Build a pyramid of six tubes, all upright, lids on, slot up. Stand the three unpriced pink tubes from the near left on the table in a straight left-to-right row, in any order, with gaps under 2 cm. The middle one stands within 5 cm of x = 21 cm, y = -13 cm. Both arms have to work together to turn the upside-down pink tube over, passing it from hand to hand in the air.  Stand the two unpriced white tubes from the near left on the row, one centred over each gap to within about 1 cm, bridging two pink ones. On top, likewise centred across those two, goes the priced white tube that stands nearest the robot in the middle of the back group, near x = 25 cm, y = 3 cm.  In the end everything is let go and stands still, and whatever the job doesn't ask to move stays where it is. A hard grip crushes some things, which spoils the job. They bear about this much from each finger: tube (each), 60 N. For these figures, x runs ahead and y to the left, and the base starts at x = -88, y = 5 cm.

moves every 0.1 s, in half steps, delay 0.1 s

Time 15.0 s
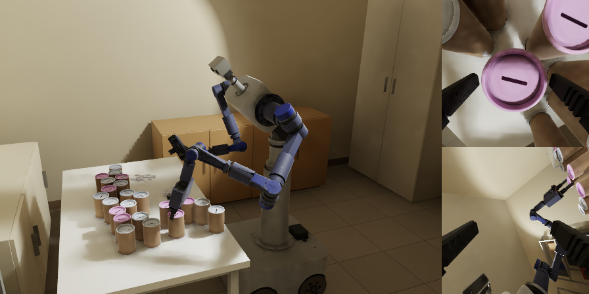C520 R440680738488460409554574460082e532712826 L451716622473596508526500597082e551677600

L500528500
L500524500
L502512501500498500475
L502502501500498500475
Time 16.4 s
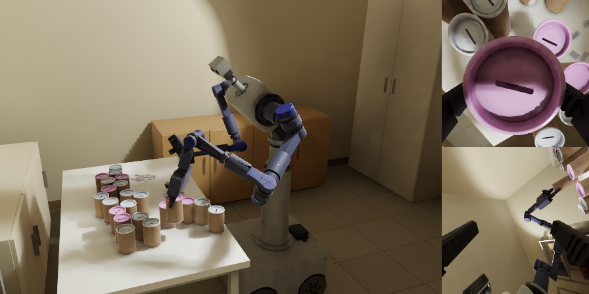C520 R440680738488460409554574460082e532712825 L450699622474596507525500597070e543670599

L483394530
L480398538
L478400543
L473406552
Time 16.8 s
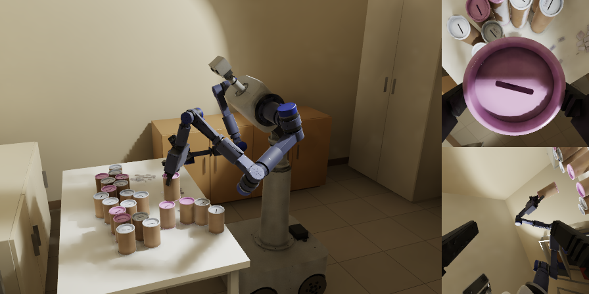C520 R440680738488460409554574460082e532712825 L447676629473596507525500597070e530660601

L470410560
L468416567
L466422571
L481456542e469456516
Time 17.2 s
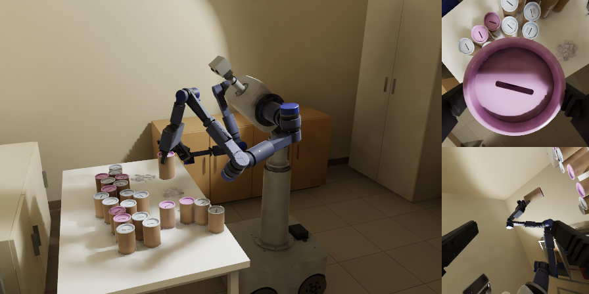C520 R440680738488460409554575460082e532712825 L441658642473596507525500597070e517649607

L496488511e496480499
hold
hold
hold
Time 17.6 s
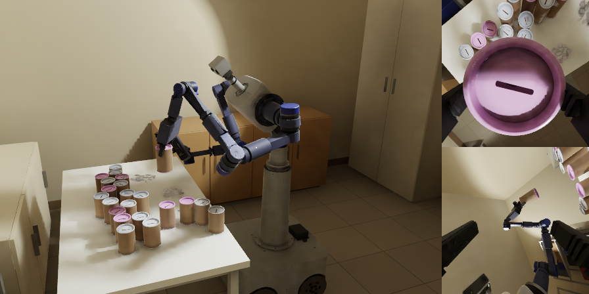C520 R440680738488460409553575460082e532712826 L439654646473596507526500597070e512644610

hold
L488508509e493502508
L458528534503500499490e474512531
L425554569507498498490e454526560
L402582603507498498490e441540589
L389608633505498498490e435548617
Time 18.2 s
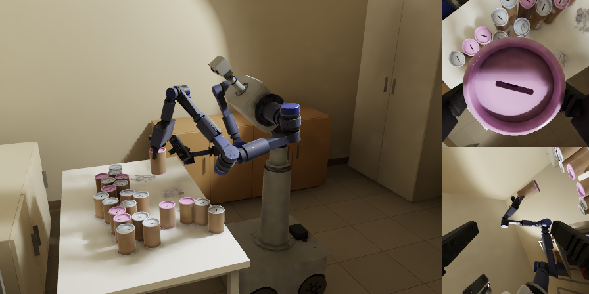C520 R440680737489460409554575460082e532712825 L428662655473596510524497597070e507648619

L392628659505498498490e440554640
L407640679e449556656
L429644683499500497490e464552661
L453636687494504498490e478544664
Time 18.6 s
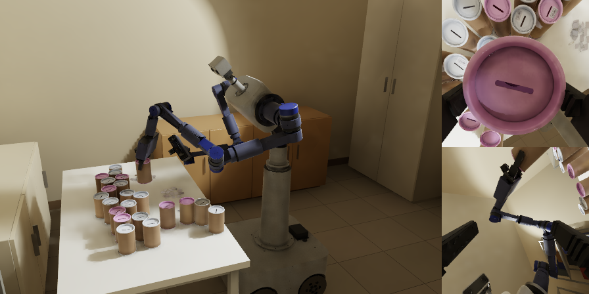C520 R440680737489460409554575460082e532712825 L405689689474596512522494597070e496658647

L475618672494506500490e493534650
L493594652493508502490e505526629
L502568613495506502490e509518594
L504538572e507510558
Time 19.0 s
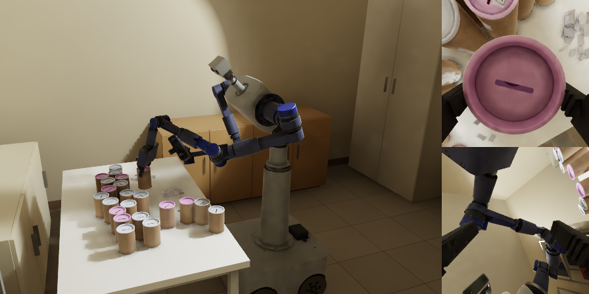C520 R440680738488460409553575460082e532712826 L400712723474596508526499597070e493665676

L503514527e503504522
L502502505
hold
hold
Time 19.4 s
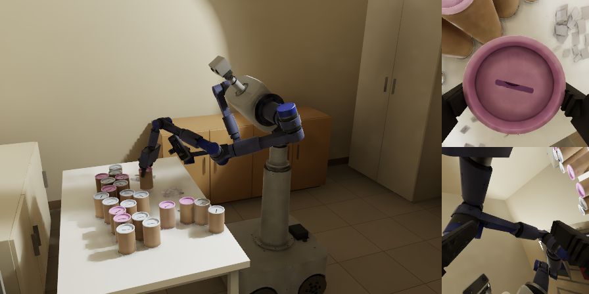C520 R440680738488460409553575460082e532712826 L400716729473596508527500596070e494666683

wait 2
L497512508
L495522513
L497524514
L498520512
L500516506
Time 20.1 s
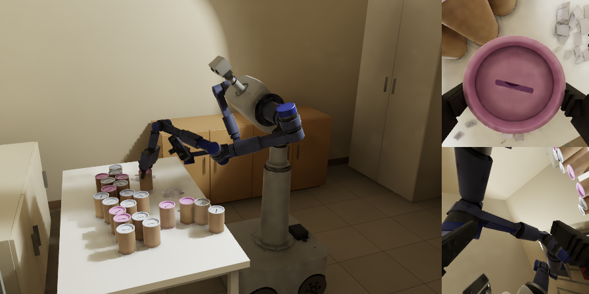C520 R440680738488460409553575460082e532712826 L399719731473596508526499597070e495666685

L499514502
L500508500500502500514e496494492
L500502500498502499512e497494490
L498500499498500499506
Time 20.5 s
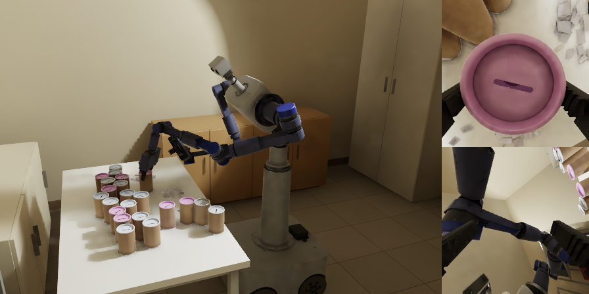C520 R440680738488460409553575460082e532712826 L400722732474596508527500596078e495666685

hold
hold
hold
L502482501
L500464500
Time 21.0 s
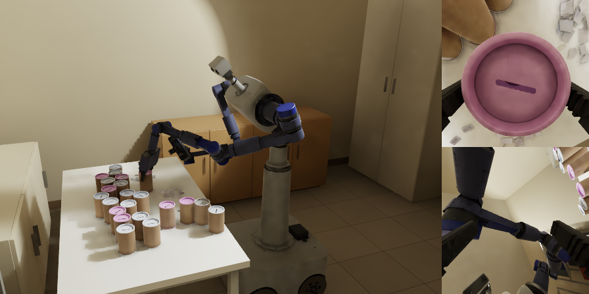C520 R440680738488460409553575460082e532712826 L400721731474596507527500596081e494665685

L498454499
L500446500
L511436487
L521432471
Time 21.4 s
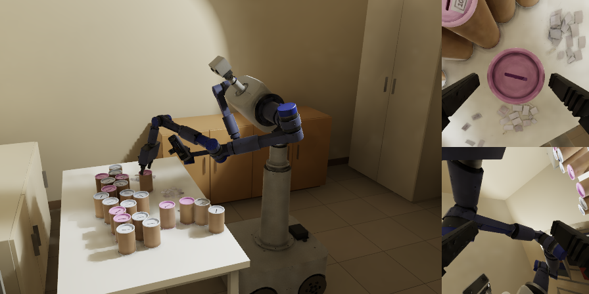C520 R440680738488460409553575460082e532712826 L400711731474596507527500596081e493662683

L530438457e497498437
L536444451e500504434
L519470469
L504494495
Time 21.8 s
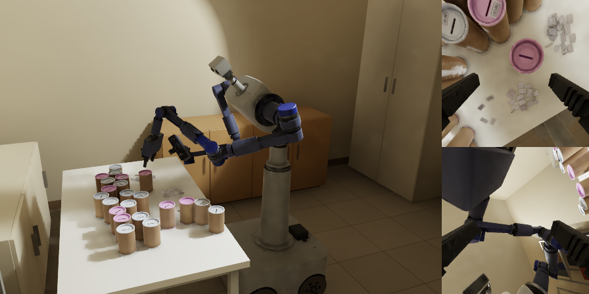C520 R440680738488460409553575460082e532712826 L406698723473596507527500596081e492662673

hold
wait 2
L503502492e503506492
L511508474504500499500e509518474
L522516449507500498500e518534449
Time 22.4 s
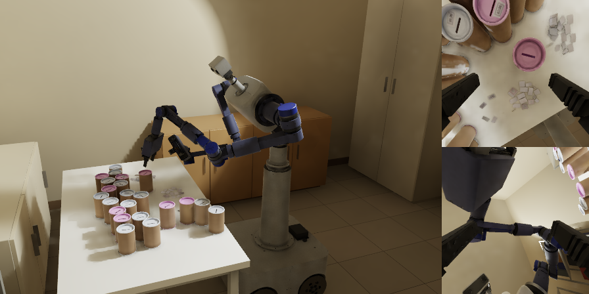C520 R440680738488460409553575460082e532712826 L407698721473596508527500596081e493663670

L534524421506498496500e529546430
L548528400506498496500e543556413
L564530385507498498500e558564402
L579532371e575566395
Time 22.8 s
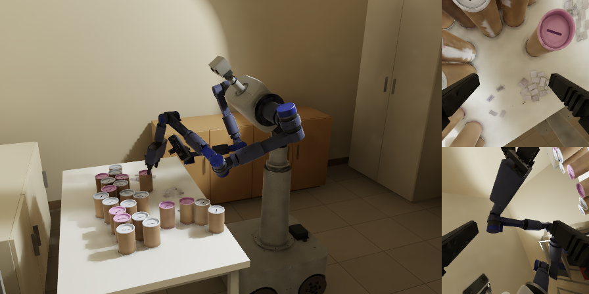C520 R440680738488460409553575460082e532712826 L415702704475596512527495596081e500672655

L593528363e586560393
L604526367e597552398
L610520373496498499500e603544405
L611516382494496500500e602534415
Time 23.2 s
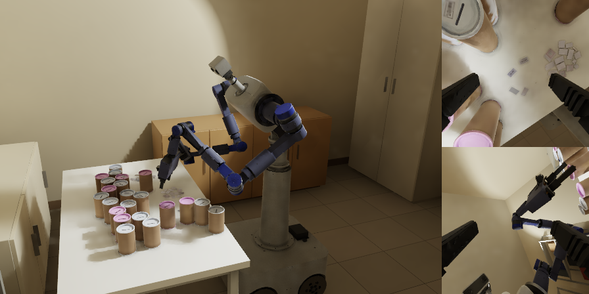C520 R440680738488460409553575460082e532712826 L433706679475596513526493596081e516684635

L605510401493498502500e598524426
L594506421492500499500e584514443
L570502446492500499500e561506460
L541502468e536502477
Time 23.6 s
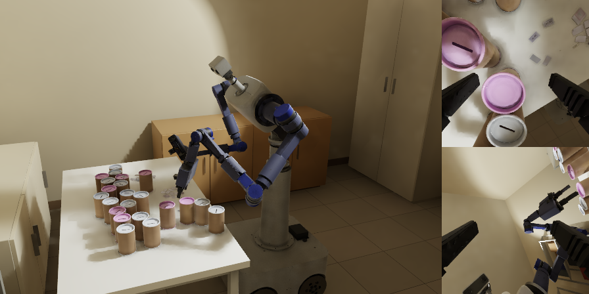C520 R440680738488460409553575460082e532712826 L457708657474596507525499597081e537689619

L515500488e513502492
L503500497
hold
hold
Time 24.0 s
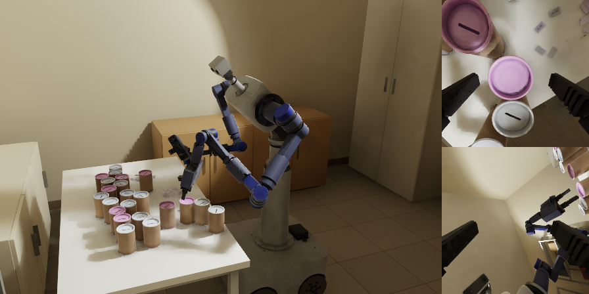C520 R440680738488460409554575460082e532712825 L461708653474596506525500597081e541690616

hold
L501512496
L503524491
L504526489
L503526491
L503518492
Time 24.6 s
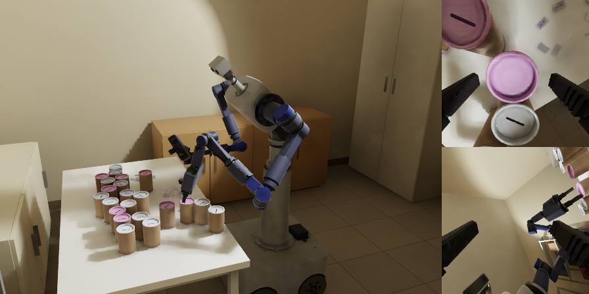C520 R440680738488460409553575460082e532712825 L461712652474596507525500597081e544691616

L501518496
L500526500
L500528500
L500528500
